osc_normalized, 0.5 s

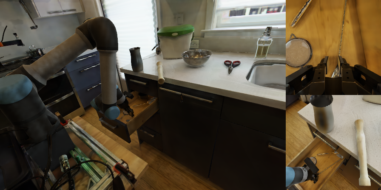R 495 29 -265, 32 -8 -95, -13 -99 3, 22. Camera -5 -643 367, 60 62 -51, 65 -74 -14

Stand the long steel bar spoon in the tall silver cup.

[0.018, -0.019, -0.003, 0.009, -0.034, -0.033, 0.49]
